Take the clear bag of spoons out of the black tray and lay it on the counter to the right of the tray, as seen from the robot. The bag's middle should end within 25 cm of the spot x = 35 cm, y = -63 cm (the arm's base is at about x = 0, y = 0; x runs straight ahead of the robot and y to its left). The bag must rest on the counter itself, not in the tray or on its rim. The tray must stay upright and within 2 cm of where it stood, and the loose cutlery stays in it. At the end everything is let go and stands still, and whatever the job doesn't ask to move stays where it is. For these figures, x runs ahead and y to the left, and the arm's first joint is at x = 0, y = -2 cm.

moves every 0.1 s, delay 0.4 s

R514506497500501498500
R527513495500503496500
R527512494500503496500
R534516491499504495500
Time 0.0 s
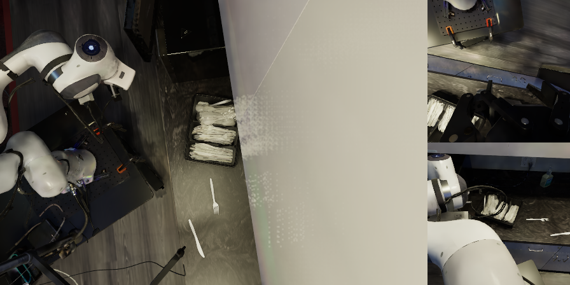C585 R411754323481598504465490593087e334675243

R539517490499504494500
R544520488499504493500
R535516490499503494500
R537516489499503494500
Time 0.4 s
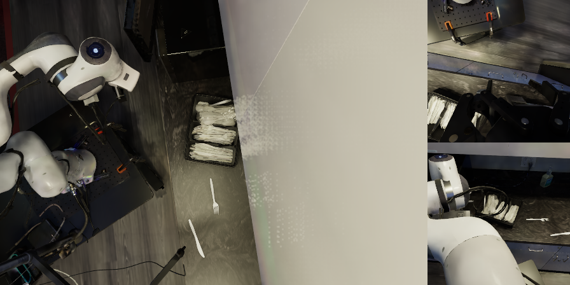C585 R417757322484599505468490594087e336674244

R539517489499504493500
R545519488499504492500
R536516489499504494500
R537516489498504494500
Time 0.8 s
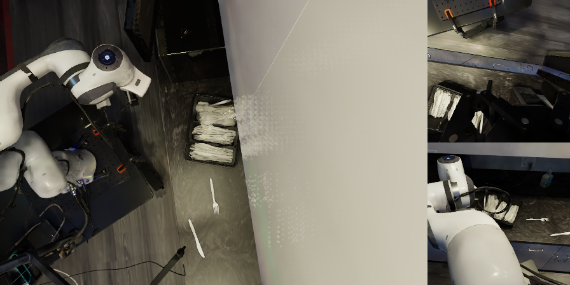C585 R428762321490599506471492595087e339673247

R539517489498505493500
R545518489498506491500
R536515490499505493500
R537516490499505493500
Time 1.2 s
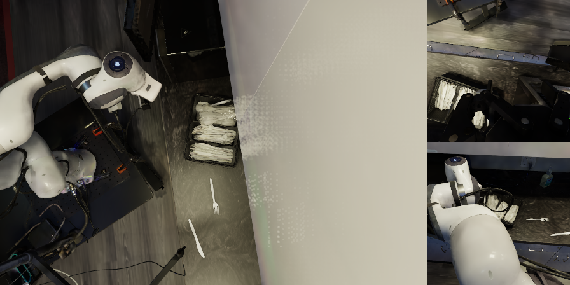C585 R439767318497600506475493597087e343673250

R539517490499506492500
R544518489498507491500
R535516490498506493500
R536517490499506494500
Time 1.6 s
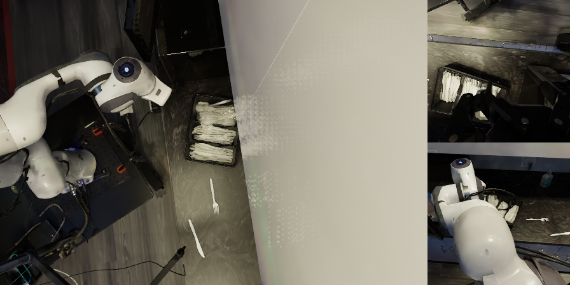C585 R450772316504600506478495597087e348673252

R540517490499506493500
R546518489499507492500
R538515491499506493500
R540516492499506493500
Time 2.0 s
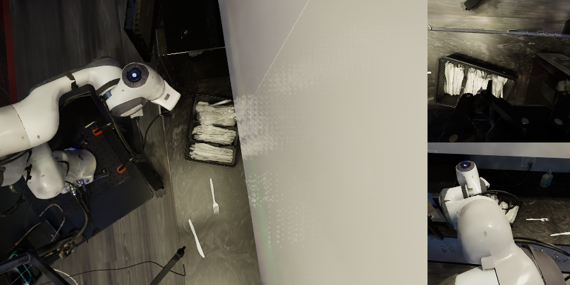C585 R460778314512599505483497598087e354673255

R542517493499506493500
R547519492498507492500
R538515493498506494500
R540518494499505494500
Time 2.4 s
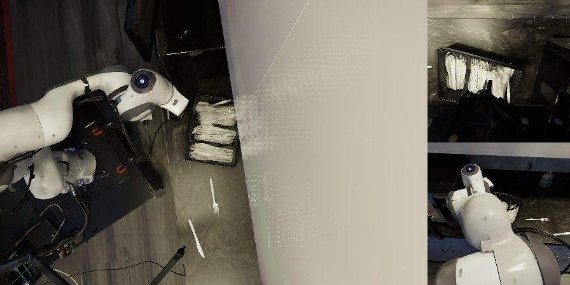C585 R470783312519598505488498599087e360674258

R542520494499505493500
R540519493499505494500
R538521493499505494500
R534519494499505495500
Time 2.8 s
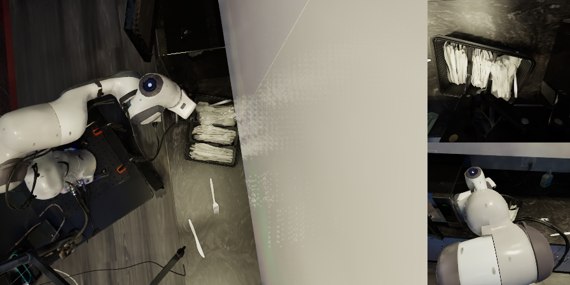C585 R480789310526597503493499600087e368676260

R531517495499504495500
R525512497499503496500
R521510497499503497500
R518508498499503497500
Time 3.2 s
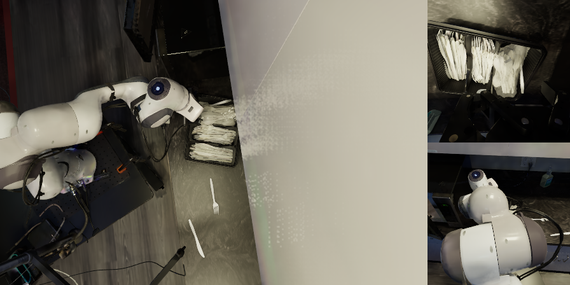C585 R489795308532595502497499600087e375678263

R517507498500503497500
R516507498500502497500
R514506498499502497500
R513506498499502497500
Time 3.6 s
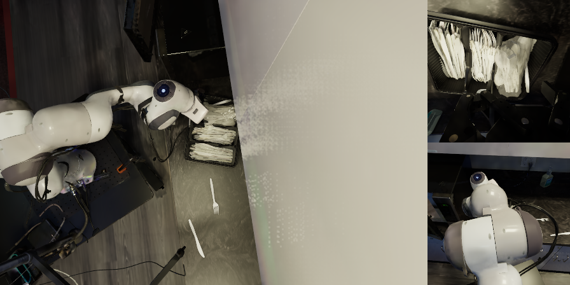C585 R494799307534594500499500600087e380680265

R513506498499502497500
R512505499
R510503500
R508501501
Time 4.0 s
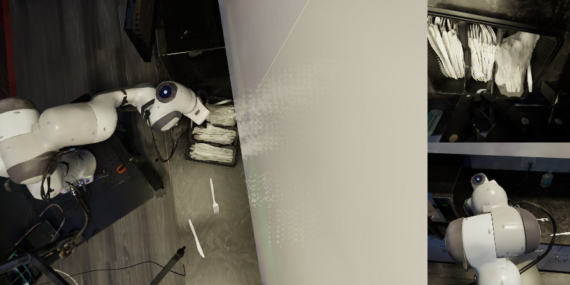C585 R496802307536593500501500600087e382682266

R507499501
R507498500
R507498500
R506499500
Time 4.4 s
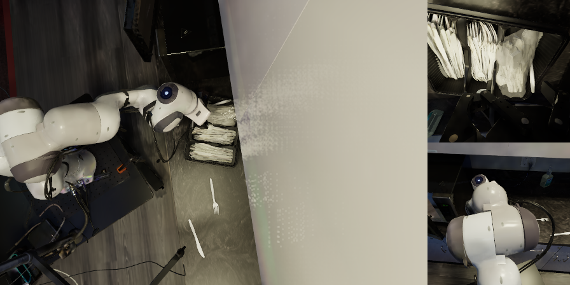C585 R497803306536593500501499600087e384682266

R504500500
R502501500
hold
hold
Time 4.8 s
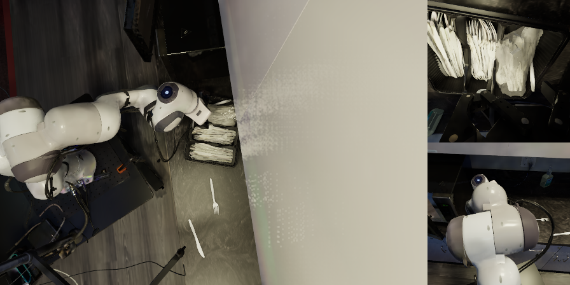C585 R498803306538593499502500600087e384683266

hold
hold
hold
R501508501
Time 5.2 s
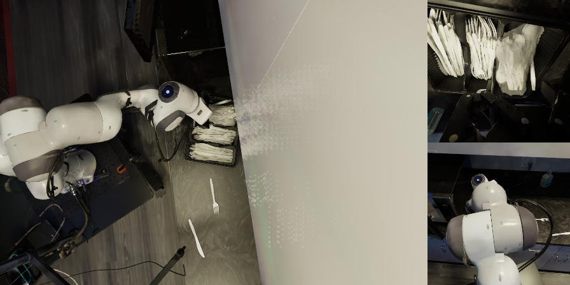C585 R499803307538593499502500600087e385683267

R503517502
R505526503
R507533504
R508534504
R508532504
R507521503
R506517502
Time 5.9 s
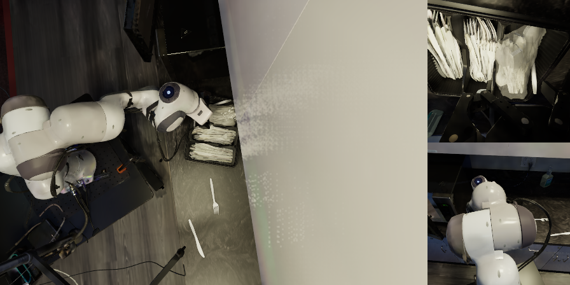C585 R499808307537593499502500600087e388685268

R505514501
R504511501
R503511501
R503510501
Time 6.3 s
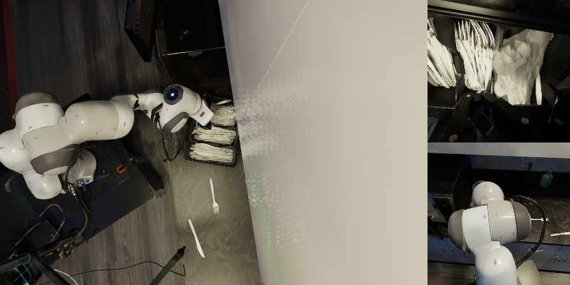C585 R501817308537593499502500600087e393689271

R503510501
R503510501
R503510501
R503509501
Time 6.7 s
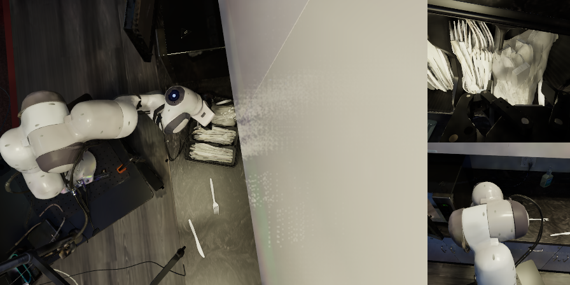C585 R501820308537593499502501600087e395691272

R502507501
R502504501
R502502500
R502500500501499500460
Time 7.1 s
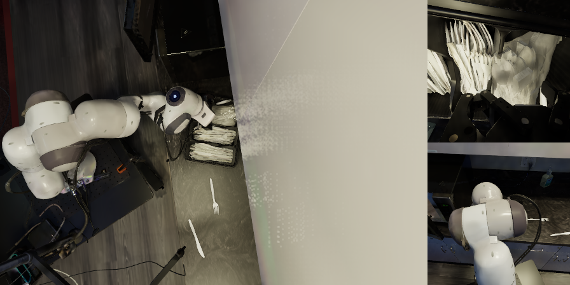C585 R501823308537593499502501600087e396692273

R501500500501499500460
R501500500501499500460
R501500500500499500460
R500501500500499500460
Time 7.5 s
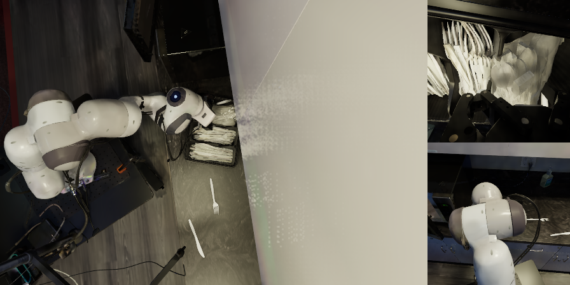C585 R502824308537593499502501600084e397693274

R500501500500499500460
R500501500500499500460
hold
hold
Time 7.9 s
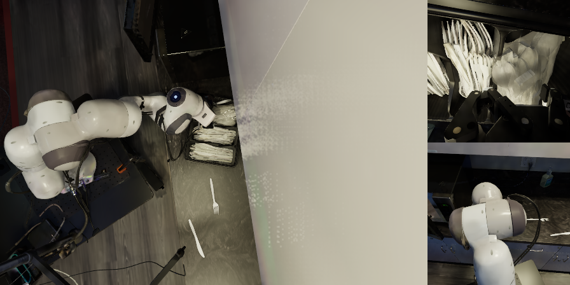C585 R502824308538593499502500600071e397693274

hold
hold
hold
hold
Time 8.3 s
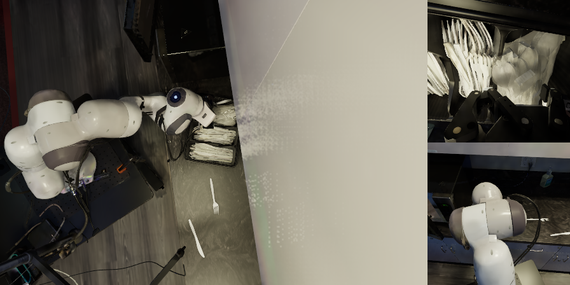C585 R502824308538593499502500600071e397693274

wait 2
R499492501
R499484501
R499467501
R499451500
R498439498
R496433496
R493438495
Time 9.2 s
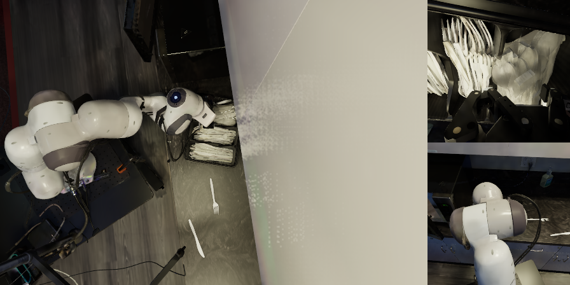C585 R502823308538593500500500600071e396692273

R491447495
R490460496
R490471496501502502490
R490481497501502503490
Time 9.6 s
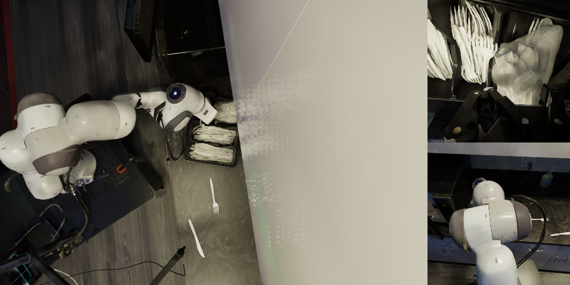C585 R504809309539592500500500600071e392688270

R490487497501502503490
R490489497
R491489497
R491489497
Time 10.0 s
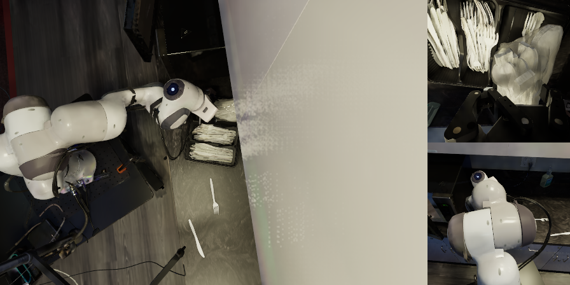C585 R504800309539592500500500600071e387684268

R491489497
R492489497
R493492498
R495496499
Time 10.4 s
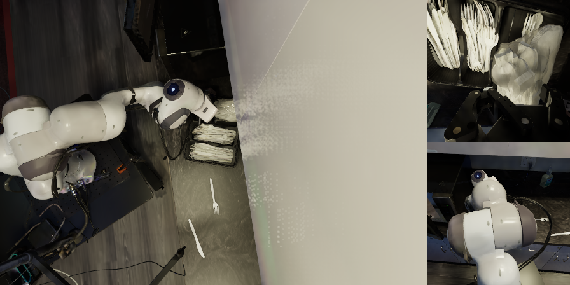C585 R504800308538592500500500600071e386684267

R496500499
R498503500
R500503500
R501502501
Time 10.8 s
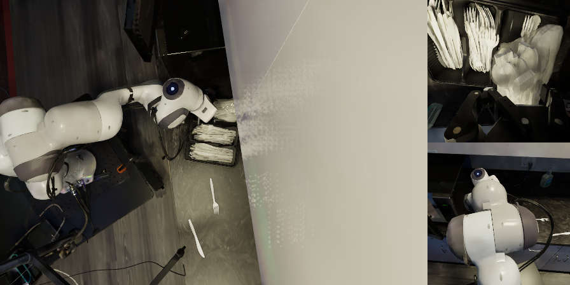C585 R502797308537593500501500600071e385683266

R503500502
R503500502
R503500502
R503500502
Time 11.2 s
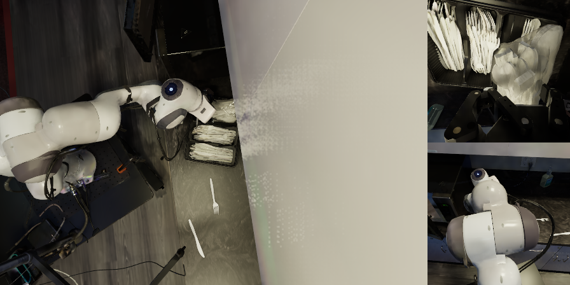C585 R501798307537593500501500600071e384682266

R503500502
R503500501
R503500501
R503500501
R503500501
R503500501
R503501500
R502501500
R502502500
R502502500
R506502487
R510501474
R514500461
R516500453
R517500451
R511500466
